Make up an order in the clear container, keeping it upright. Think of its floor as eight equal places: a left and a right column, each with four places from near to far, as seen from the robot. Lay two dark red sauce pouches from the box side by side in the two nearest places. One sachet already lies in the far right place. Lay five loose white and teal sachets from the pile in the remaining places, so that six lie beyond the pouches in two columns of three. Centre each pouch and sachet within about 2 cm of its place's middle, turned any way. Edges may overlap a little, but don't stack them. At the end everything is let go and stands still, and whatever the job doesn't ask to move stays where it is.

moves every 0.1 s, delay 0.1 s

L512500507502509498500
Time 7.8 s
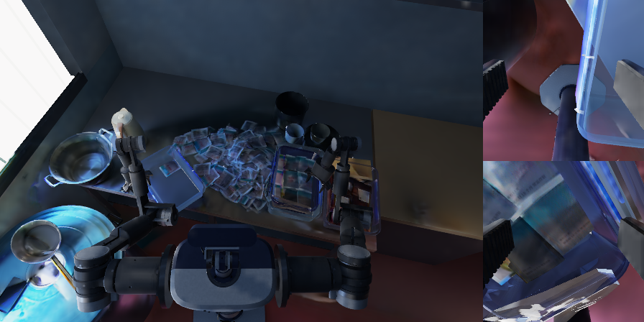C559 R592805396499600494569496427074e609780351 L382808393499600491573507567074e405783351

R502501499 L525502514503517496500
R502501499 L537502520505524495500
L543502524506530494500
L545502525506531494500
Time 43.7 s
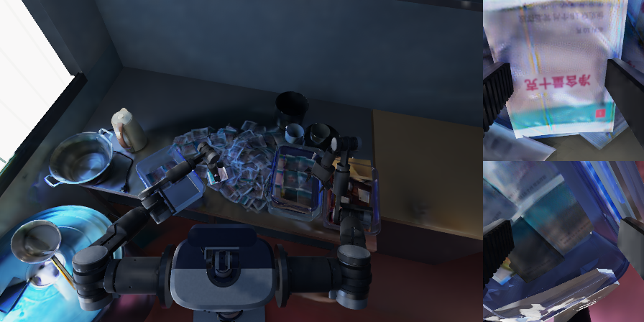C559 R592805396498600494569496427074e609780351 L471851435515598508527504404063e406765366

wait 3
L499498500
L499496500
L499483500
L500470500
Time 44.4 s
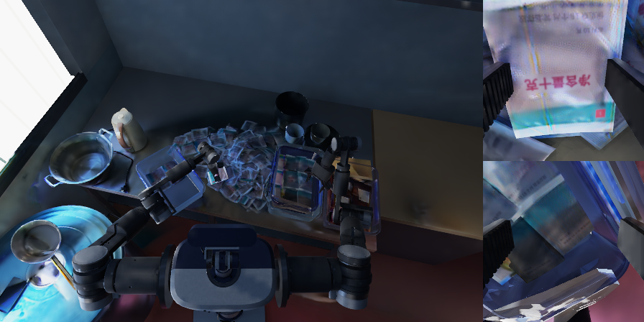C559 R592805396498600494569496427074e609780351 L471849435515598508526504404063e405764366

L497452501
L494440500
L483438497501497501500
L472442492500495501500
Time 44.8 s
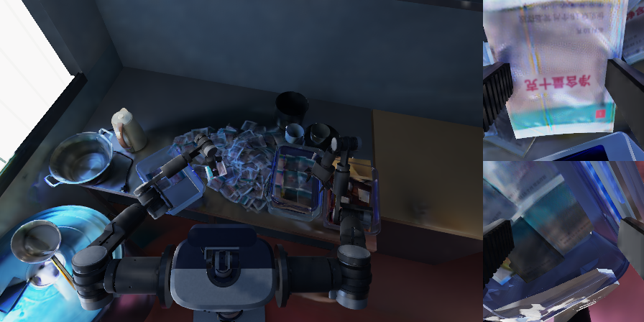C559 R592805396498600494569496427074e609780351 L468830433515599507527503404063e401760369

L458456486499493502500
L448468483498491503500
L441483479498490503500
L438494478498490504500
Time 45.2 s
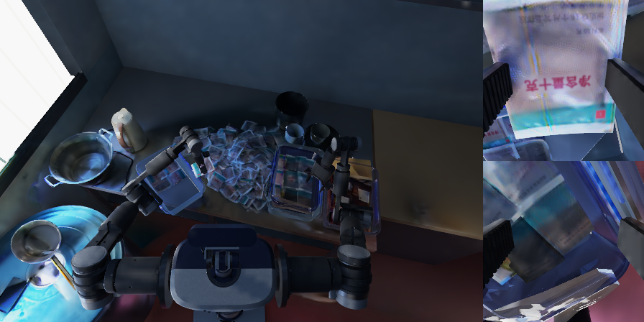C559 R592805396498600494569496427074e609780351 L451812426510599507538502408063e388759370

L437501476497490504500
L437502476497489504500
L437507476497489504500e466523479
L438513476497490503500e468525476
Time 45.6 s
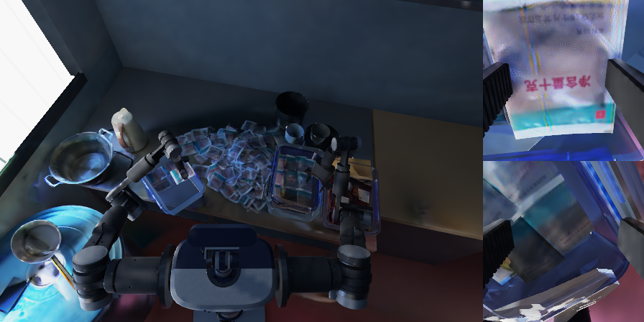C559 R592805396498600494569496427074e609780351 L425812416504600504552501414063e372765364

L448529477497491503500
L453542480498492503500
L472554487498495502500
L488562493
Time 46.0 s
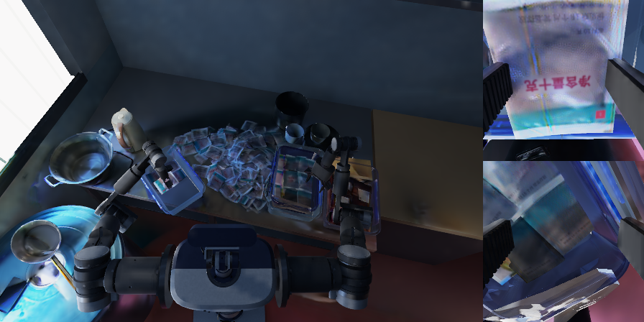C559 R592805396498600494569496427074e609780351 L405824408500600501561501421063e360775354

L496555495
L497546495
L499535497e505515487
L499529497e506513489
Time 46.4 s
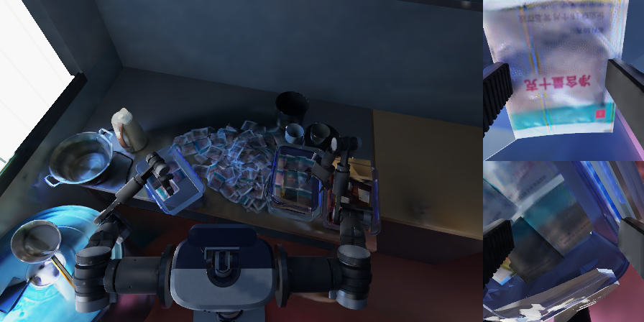C559 R592805396498600494569496427074e609780351 L404845408499600500562501422063e358783346

L501520498
L500513498
L500506499500500500514
L500503499500500500512
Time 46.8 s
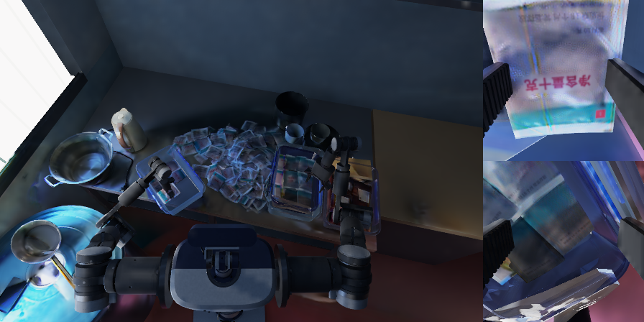C559 R592805396498600494569496427074e609780351 L403852407499600500563500422064e359786343

L500501500500500500509
hold
hold
hold
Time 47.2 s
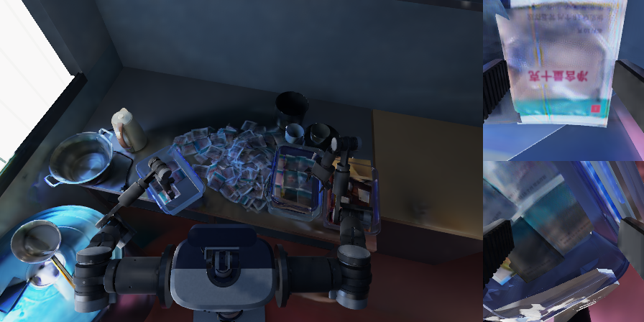C559 R592805396498600494569496427074e609780351 L403852407499600500563500422072e359786344

L500484500
L500469500
L501451503
L501440503
L502435505
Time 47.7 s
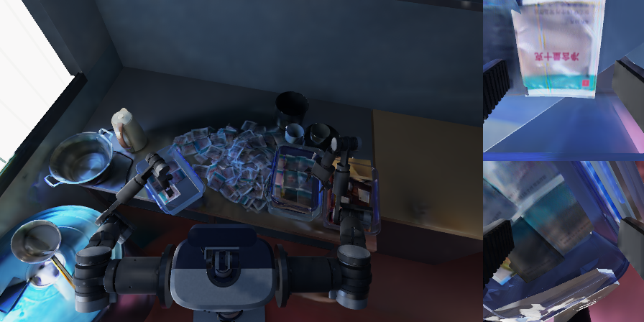C559 R592805396498600494569496427074e609780351 L403838406499600499562500422072e360782347

L502435505
L514439506502498498500e522483523
L527444508503495497500e532485523
L549466509503492494500
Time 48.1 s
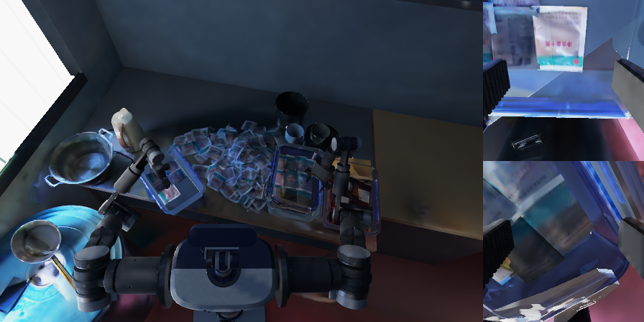C559 R592805396498600494569496427074e609780351 L406814407500600500565500424072e365775356

L561484510504490493500
L565495508504490492500
L566499508504490492500
L566500508503490493500e546507499
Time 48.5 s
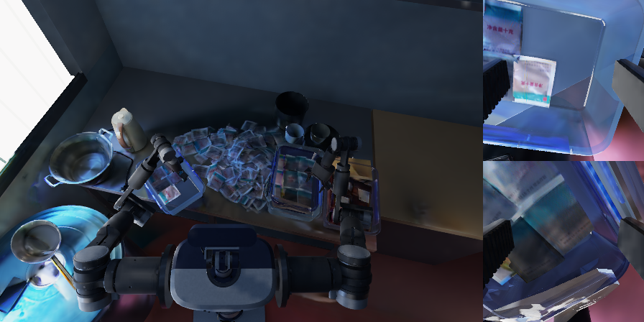C559 R592805396498600494569496427074e609780351 L429806412509599507576497435072e381774360

L566501507503490493500e545505498
L561515508502491493500
L553529511502493495500
L536544511501496498500
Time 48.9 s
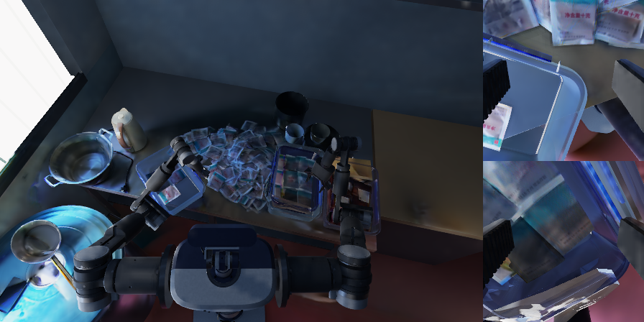C559 R592805396498600494569496427074e609780351 L455810417517598514584492447072e396776359

L522553510e499509493
L512550508e493505497
L506542507
L504528505
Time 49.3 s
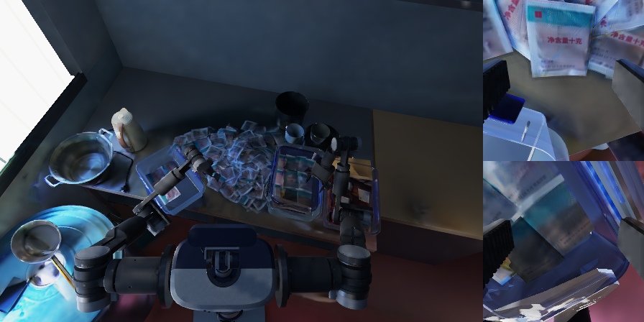C559 R592805396498600494569496427074e609780351 L465829422519597515585491449072e398780357

L503519502
L503514503e494496504
L503514502e493495505
L499514504
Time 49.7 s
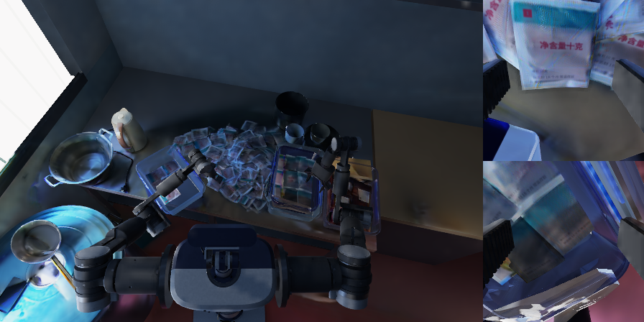C559 R592805396498600494569496427074e609780351 L467838423519597514585491449072e397781356

L502514504
L502508502
L500502500
hold
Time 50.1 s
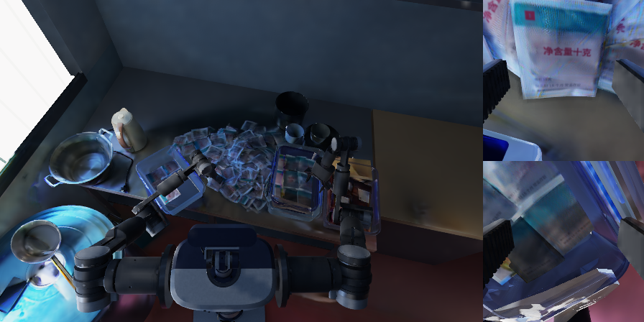C559 R592805396498600494569496427074e609780351 L467841424518597514586492449072e397780357

hold
L502504499502500503500
L504507499504500507500
L505513500502501504500
L505516502
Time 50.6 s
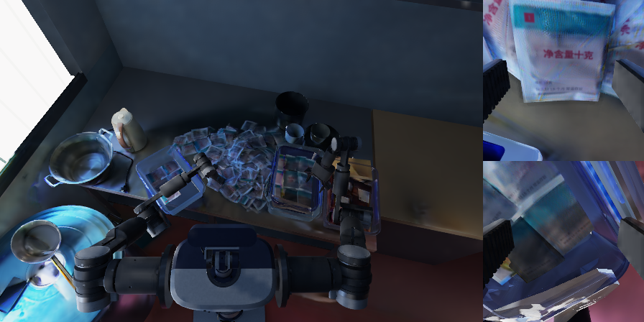C559 R592805396498600494569496427074e609780351 L468843424513598518586498448072e399780356

L502518504
L503518504
L503514503
L502511502
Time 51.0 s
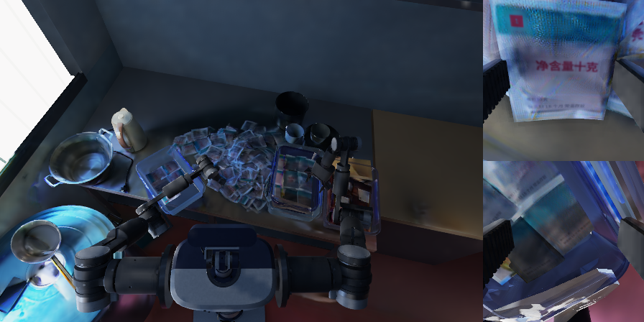C559 R592805396498600494569496427074e609780351 L469850426513598517586498448072e401781356

L500505501500500501495
L500501500500500501495e498497503
L501500500500500500495
L499500501500500500492
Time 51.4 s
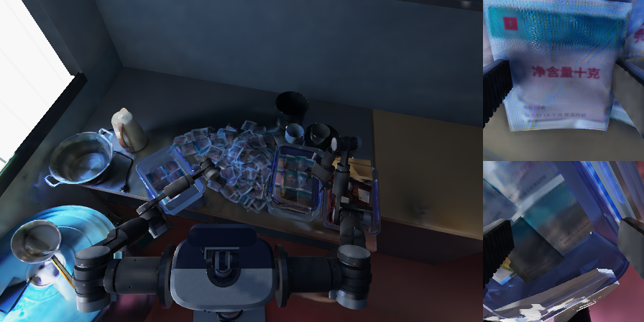C559 R592805396498600494569496427074e609780351 L470853426512598517585498448068e401780356

L499500500500500500492
L499500500500500500492
L500500500500500500492
L500500500500500500492
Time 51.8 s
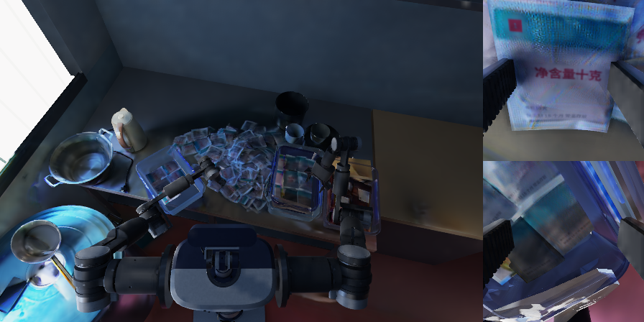C559 R592805396498600494569496427074e609780351 L470853426512598517585498448064e401780356

L500500500500500500495
L500500500500500500506
hold
hold
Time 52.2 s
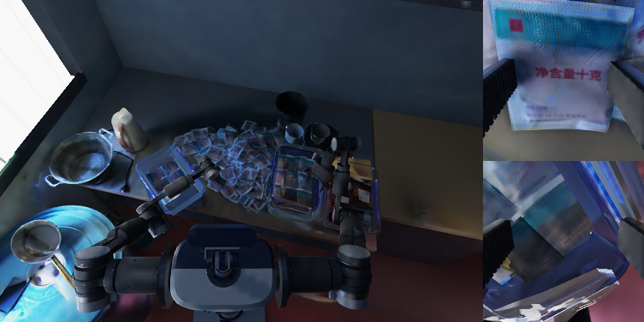C559 R592805396498600494569496427074e611780351 L470853426512598517585498448063e401780356

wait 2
R515501501501495500500 L500498500
R530502502502489500500 L499496499
R549503503502485499500 L500483500
R560504504502483499500 L501471501
R563504504502483499500e558483476 L503453503
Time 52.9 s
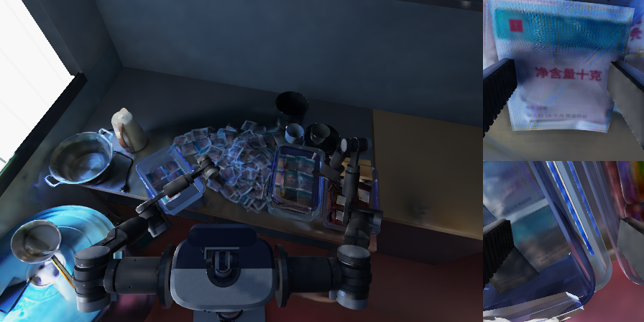C559 R606806398499600496582499443074e622778347 L470848426512598517585498448063e401779357

R561504503502483499500e555481474 L504440504
R555503500502486499500 L501434505
R545502500501489499500 L496433505501502500500
R532502500501492499500 L474447502500507501500
